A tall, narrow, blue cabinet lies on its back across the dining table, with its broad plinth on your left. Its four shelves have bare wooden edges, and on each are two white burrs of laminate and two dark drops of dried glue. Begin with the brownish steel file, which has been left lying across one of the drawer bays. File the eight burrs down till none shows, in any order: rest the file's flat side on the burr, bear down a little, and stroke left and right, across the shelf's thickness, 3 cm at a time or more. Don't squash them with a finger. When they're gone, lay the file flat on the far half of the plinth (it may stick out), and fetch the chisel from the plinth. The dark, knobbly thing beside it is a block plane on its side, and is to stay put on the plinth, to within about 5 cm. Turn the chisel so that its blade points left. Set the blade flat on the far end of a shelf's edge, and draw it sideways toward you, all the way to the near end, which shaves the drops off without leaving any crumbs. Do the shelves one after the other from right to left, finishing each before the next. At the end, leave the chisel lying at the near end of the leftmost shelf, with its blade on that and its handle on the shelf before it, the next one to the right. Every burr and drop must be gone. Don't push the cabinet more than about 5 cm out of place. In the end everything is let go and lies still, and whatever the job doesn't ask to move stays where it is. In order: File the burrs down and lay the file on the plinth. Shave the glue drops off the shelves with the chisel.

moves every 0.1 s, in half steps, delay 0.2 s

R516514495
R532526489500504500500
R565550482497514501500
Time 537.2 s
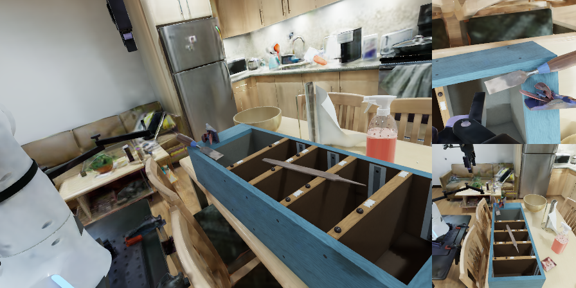C523 R449492392490597523463475590088e369437294

R593570471496524500500
R614586466491536500500
R623596461488546501500
R625598462487552503460
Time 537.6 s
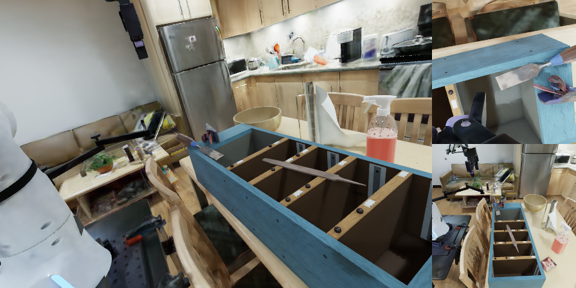C523 R457498389491597523470476592088e371435297

R626598463487554503460
R625596465486556502460
R625596465486556502468
R625598467485556503477
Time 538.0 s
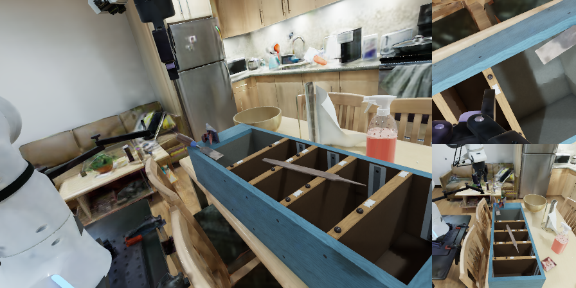C523 R475513383495598520495480598071e378430306

R625598467485556503486
R628594469485556503495
R632592470485556503500
R634592474487556504500
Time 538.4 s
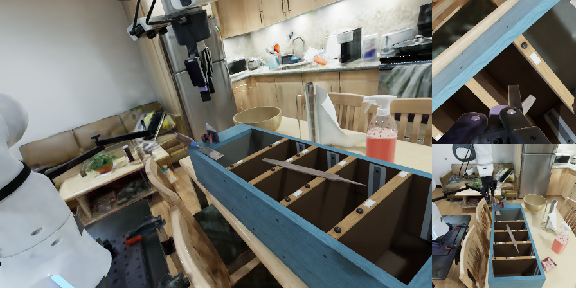C523 R494530376499599513526487596044e393425317

R636594475487556504500
R636596475487556504500
R636598475487556503500
R633604477487552503500
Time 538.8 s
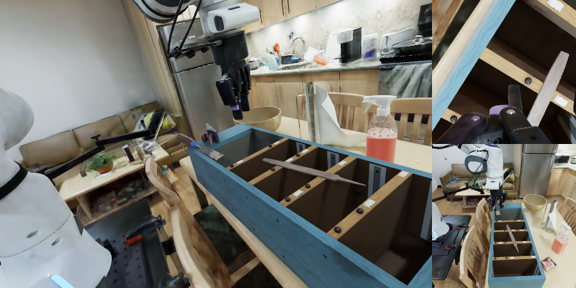C523 R509542371500600508549493587044e410425323

R627608479489548504500
R607604483492536503500
R590600487495524502500
R567584491498512499500
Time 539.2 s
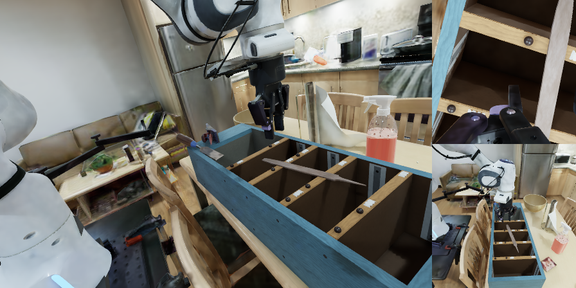C523 R525557367500600502569499572044e431429328

R549570496498506499500
R537550498
R530536497
R523518498
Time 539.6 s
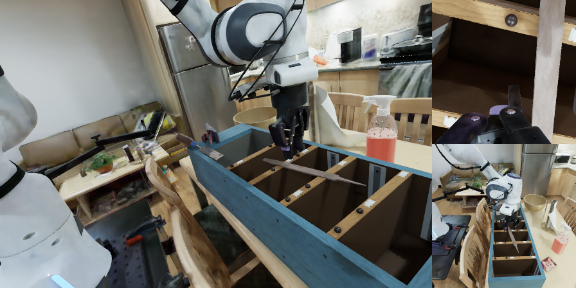C523 R532572365498600501574501567044e445435331

R520506497
R517498497
R517496497
R515496497
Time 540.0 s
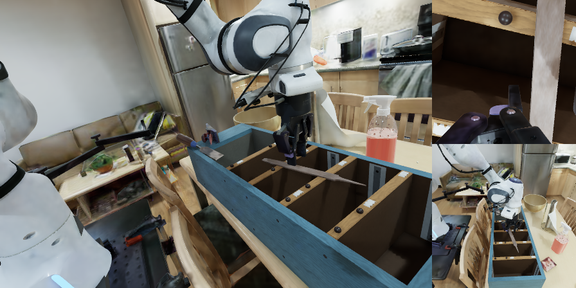C523 R534574365498600501574501567044e448437332

R515496497
R513498497
R507500499
hold
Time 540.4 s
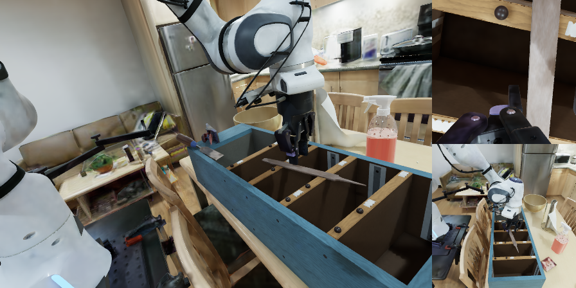C523 R535574365499600501574500567044e448437332

hold
hold
hold
hold
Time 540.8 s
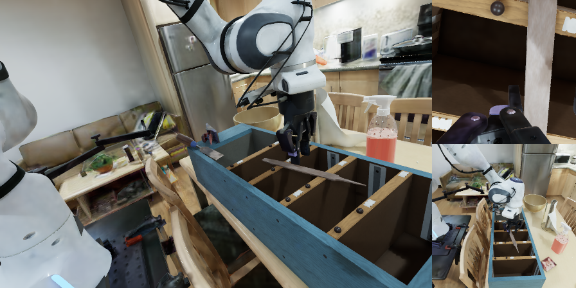C523 R536574365499600500575500567044e448438332

R501512498
R502526496
R503536495
R502542496
R501538498
R502532501
R502518501
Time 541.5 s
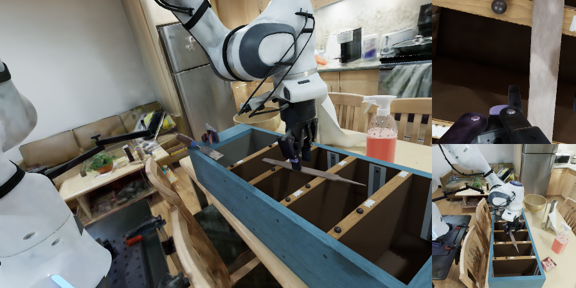C523 R536579364499600500575500567044e451439332

R504508502
hold
hold
hold
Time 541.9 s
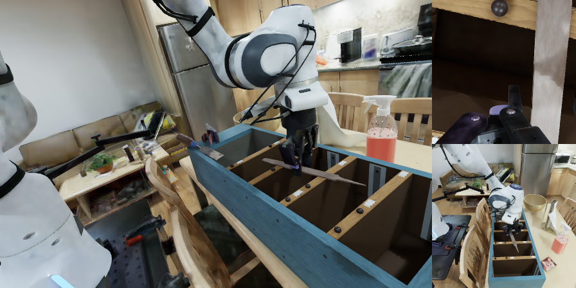C523 R536582364499600500575501567044e453441333

hold
hold
R499500502500498500460
R499500502500498500460
R499500502500498500460
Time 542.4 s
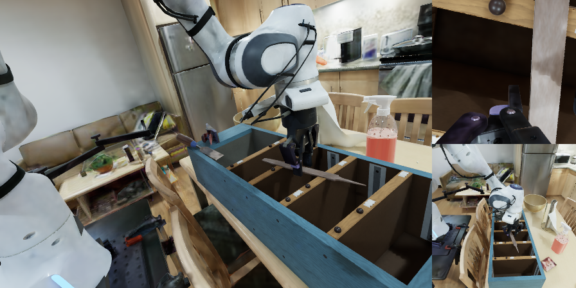C523 R536582364499600500575500567042e453441333

R498500499500498500469
R498500499500500500477
R498500499500500500479
R498500499500500500479
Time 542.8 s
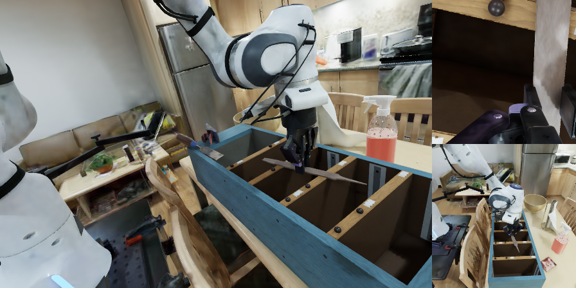C523 R536582364499600500574500567021e452441333

R498500499500500500479
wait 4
R498482499500502500490
R499464502500506500490
R500458518500518500490
R500452536500530500490
R495472540499536502490
R492494538501536503490
R490510524500526504490
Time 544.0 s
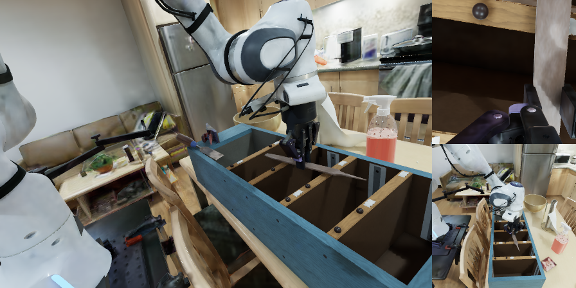C523 R537579367501600500579499561021e452440333

R494520512502516505490
R497518505502510505490
R502512505503508504490
R505504507504506502490
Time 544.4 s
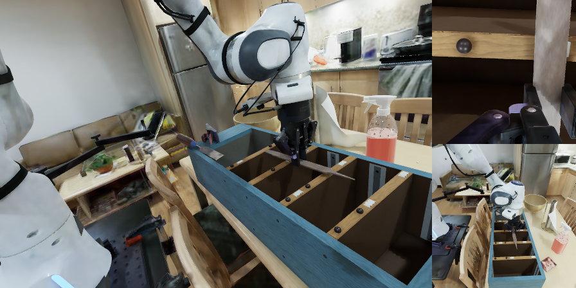C523 R536581370501600499585500552021e452441336

R504500509504506502490
R504500509504506502490
R504500511504506502490
R504500509
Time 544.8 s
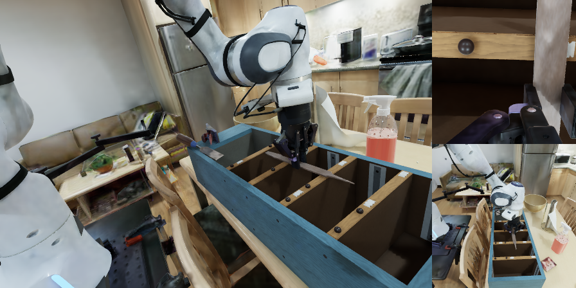C523 R536581369500600499586500551021e452441336

R503498508
R500498504
hold
hold
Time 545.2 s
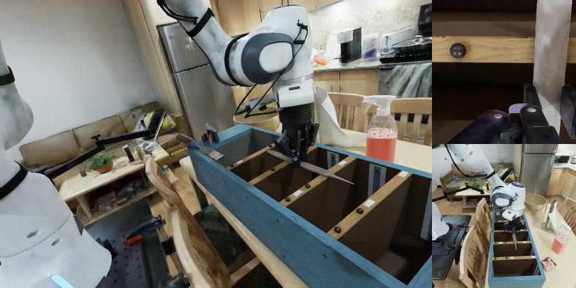C523 R537581370500600501587499550021e453441336

R496498500
hold
hold
hold
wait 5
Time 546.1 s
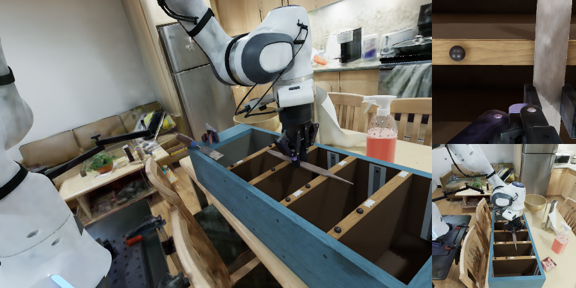C523 R536581371500600501587500549021e453442336

R509498482
R521502463
R529504447
R537508436
R534514441
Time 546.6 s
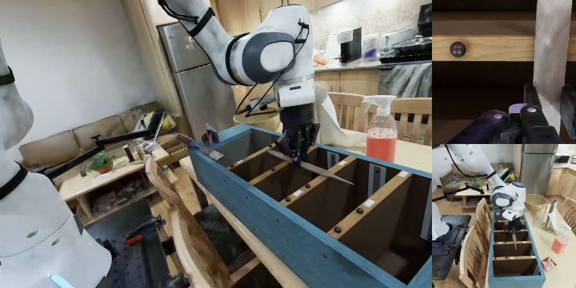C523 R537581369500600500587500549021e453442336

R532516451
R509518491
R492518525
R476520551
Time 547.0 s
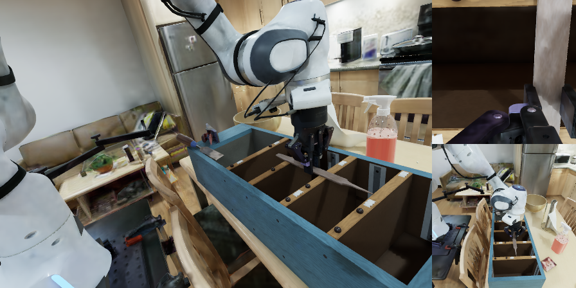C523 R541581361500600500588500548021e454442334

R467522566
R464526562
R465528552
R485532508
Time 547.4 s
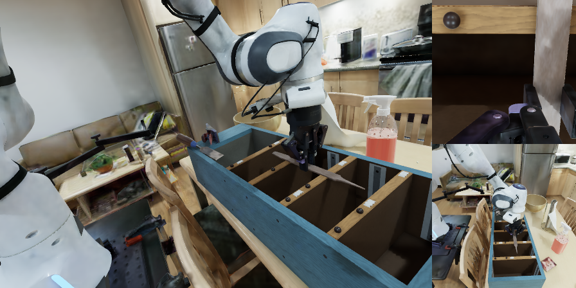C523 R539582367500600500587500549021e454442335

R506532471
R520526443
R532524424
R534522421
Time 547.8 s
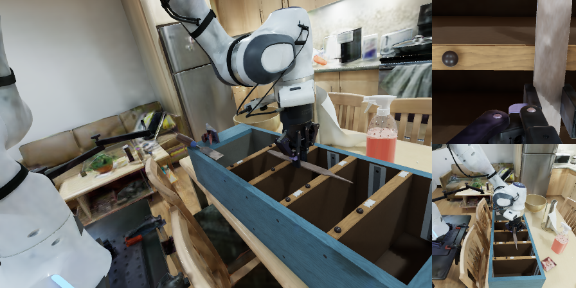C523 R537582371500600500587500549021e454442337

R533522430
R511520474
R492520516
R475516545
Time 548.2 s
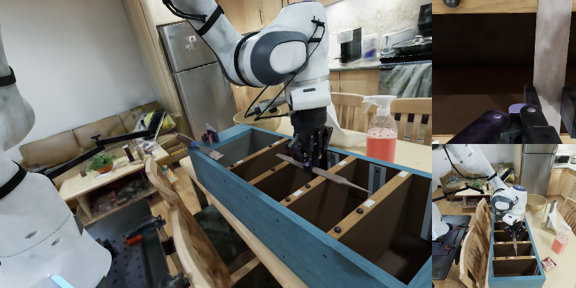C523 R541582362500600500588500548021e455443334

R463516564
R461520563
R462522553
R483522507
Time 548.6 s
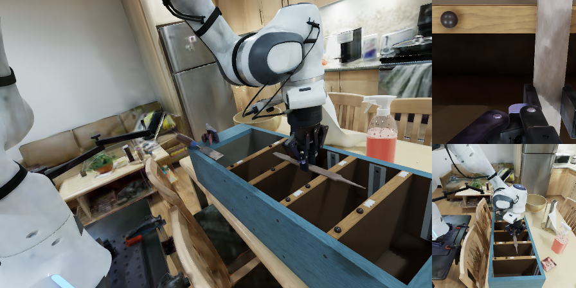C523 R539582368500600500587500549022e454443336

R501522471
R507516459
R515516449
R516520446
